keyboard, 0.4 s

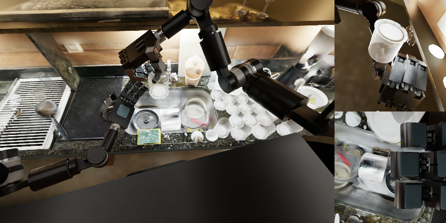R -63 441 434, 44 90 -2, 84 -42 -33, 0, tips -114 -75 121, -84 -78 107, -55 -88 105, -34 -108 99. L -184 488 412, 52 -85 -10, 67 33 66, 114, tips -111 44 143, -160 173 128, -135 196 128, -107 213 121. Base. Head -14 57. Camera 750, 0 84 54, 100 0 0

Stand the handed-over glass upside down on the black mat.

L> d21 f7 s4 k2 e6 l7 x1
